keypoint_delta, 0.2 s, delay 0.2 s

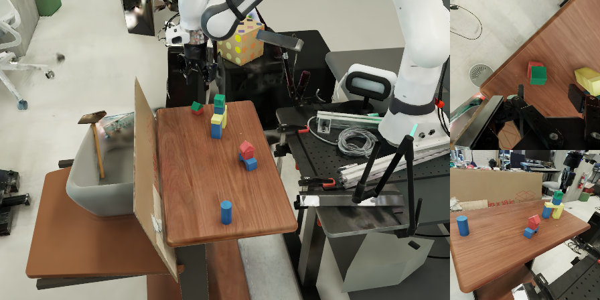R -94 797 1278, 0 100 1, 84 1 -55, 65. Camera 913, 0 64 76, 100 0 0

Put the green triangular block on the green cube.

R495520498499501505502500492
